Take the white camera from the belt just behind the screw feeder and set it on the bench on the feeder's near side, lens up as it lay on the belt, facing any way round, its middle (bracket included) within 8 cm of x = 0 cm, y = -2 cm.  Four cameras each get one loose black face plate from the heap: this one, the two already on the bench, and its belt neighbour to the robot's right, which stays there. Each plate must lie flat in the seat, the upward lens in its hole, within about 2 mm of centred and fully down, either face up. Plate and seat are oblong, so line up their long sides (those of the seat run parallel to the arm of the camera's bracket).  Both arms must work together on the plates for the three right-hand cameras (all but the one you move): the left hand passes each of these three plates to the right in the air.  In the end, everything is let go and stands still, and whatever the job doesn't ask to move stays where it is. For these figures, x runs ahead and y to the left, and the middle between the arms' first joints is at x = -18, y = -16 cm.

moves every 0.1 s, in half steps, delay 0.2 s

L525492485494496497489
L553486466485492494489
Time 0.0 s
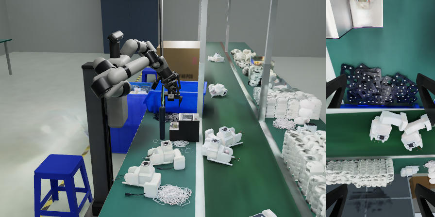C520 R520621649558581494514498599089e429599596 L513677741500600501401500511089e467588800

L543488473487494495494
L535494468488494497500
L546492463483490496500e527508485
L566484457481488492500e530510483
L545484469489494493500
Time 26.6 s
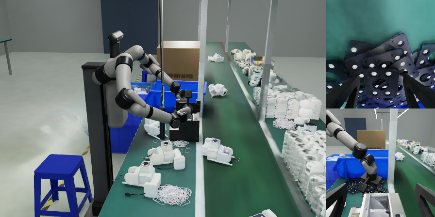C520 R535644683511487598599500489089e454615604 L530711774491597523414481548055e469610800

hold
hold
hold
hold
hold
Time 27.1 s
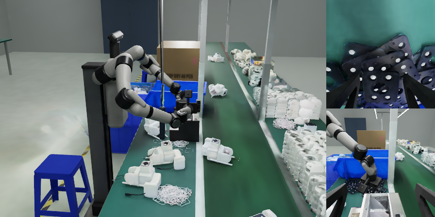C520 R535644683511487598599500489089e454615604 L530712774490597523414480548055e469611800

hold
L500500500502500500484
L500498500502500500484
L502498500500498500492
hold
hold
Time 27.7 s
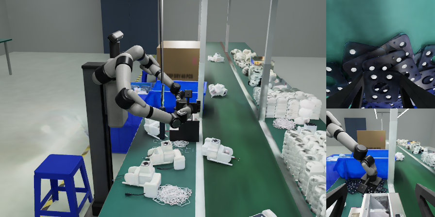C520 R535644683511487598599500489089e454615604 L530712774491597523414481548044e469611800

hold
L500484498500500502506
L498470498
L502466500
L503472506
L497488506
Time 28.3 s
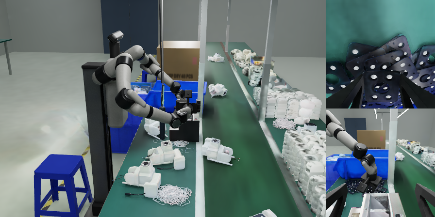C520 R535644683511487598599500489089e454615604 L530709773491597522415481548044e469610800

L496494502
L496498502
L496498502
L498498502
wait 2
L498480498490498501500
L497462494480496504500
L509444487472494503500
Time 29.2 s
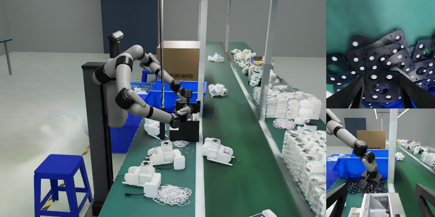C520 R535644683511487598599500489089e454615604 L529707773488597520414480547044e468607801

L517436476466490504500
L515440458464492506500
L513446452464492506500
L512450448464492506500
L513450450464490506500
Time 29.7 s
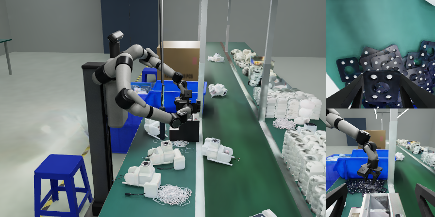C520 R535644683511487598599500489089e454615604 L529693763481598490412487546044e467600803

L514448448464490506500
L512448448464492506500
L512448448464492506500
L512450446464492506500
L512452444464490506500
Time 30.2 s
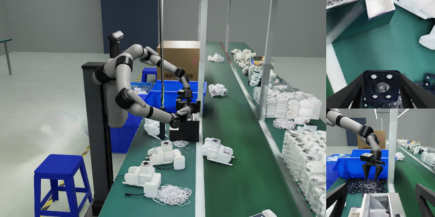C520 R535644683511487598599500489089e454615604 L531680749476587457409495541044e467599803

L510454445465490508500
L510454441463492508500
L509456439462492506500
L505458439462492506500
L507456437463490508500
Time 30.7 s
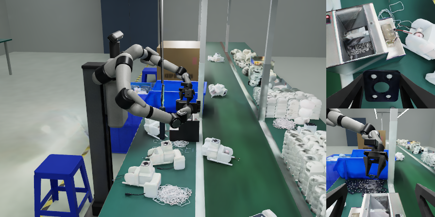C520 R535644683511487598599500489089e454615604 L533667735475567431406500534044e468600803

L509456437463490508500
L509456437462490506500
L507458435462490506500
L507456433462492506500
L506456431460492506500
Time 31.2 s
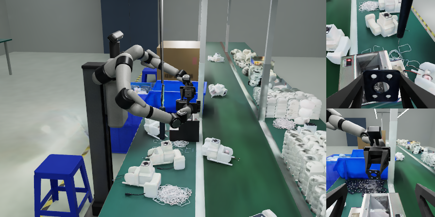C520 R535644683511487598599500489089e454615604 L534656720477540411403502525044e469606802

L506456431460490506500
L505458433460490506500
L505456433460490506500
L505458433461490508500
L505456433461490508500
